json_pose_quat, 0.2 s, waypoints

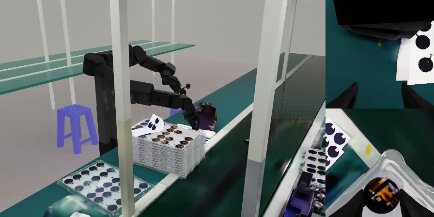R 669 -92 189, 25 28 -93, 77 -64 1, 44. L 356 317 166, 51 8 -86, 18 -98 1, 56. Camera 1376 -1470 861, -52 78 -34, 83 56 0
{"right": {"position": [0.669, -0.092, 0.189], "rotation": [0.077, -0.890, -0.415, -0.174], "gripper": 0.044}, "left": {"position": [0.356, 0.317, 0.166], "rotation": [0.019, -0.960, -0.086, -0.265], "gripper": 0.056}}

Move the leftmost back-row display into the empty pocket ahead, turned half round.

{"right": {"position": [0.659, -0.097, 0.204], "rotation": [0.050, -0.867, -0.471, -0.157], "gripper": 0.037}, "left": {"position": [0.357, 0.317, 0.166], "gripper": 0.057}}
